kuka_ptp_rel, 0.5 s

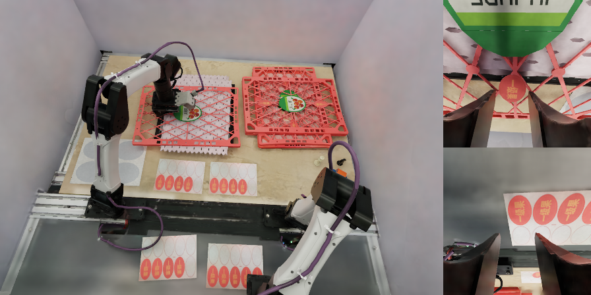R joints 151 91 57 -56 -1 -27, -196 -183 60, -1 -2 -100, 3 100 -2, 43. L joints -19 124 100 -65 -1 69, 394 206 58, 1 1 -100, -100 -4 -1, 41. Camera -180 -47 867, 46 0 -89, 5 -100 2

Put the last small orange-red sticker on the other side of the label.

R: GRIP(44.1)
L: PTP_REL {A1 -3.21, A2 -5.38, A3 0.78, A4 -5.60, A5 1.70, A6 -9.77}
L: GRIP(35.3)
